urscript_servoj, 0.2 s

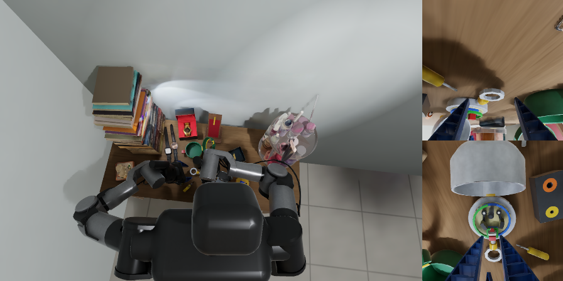R joints -54 -22 63 -99 -47 95 99, 278 18 73, 3 2 -100, -95 32 -2, 22. L joints -19 56 -47 -111 60 45 -63, 295 118 37, 17 -49 -86, 93 35 -2, 60. Camera 70 10 1239, 32 -1 -95, 1 -100 1
servoj([-0.9435, -0.3794, 1.1059, -1.7364, -0.8187, 1.6600, 1.7359]) # right
rq_move(199) # right
servoj([-0.3362, 0.9853, -0.8212, -1.9371, 1.0523, 0.7832, -1.1011]) # left
rq_move(104) # left

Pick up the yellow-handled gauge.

servoj([-0.9653, -0.5230, 1.1015, -1.9969, -0.8598, 1.7429, 1.8497]) # right
rq_move(201) # right
servoj([-0.4140, 0.9188, -0.8401, -2.0722, 0.8562, 1.1160, -1.4496]) # left
rq_move(102) # left
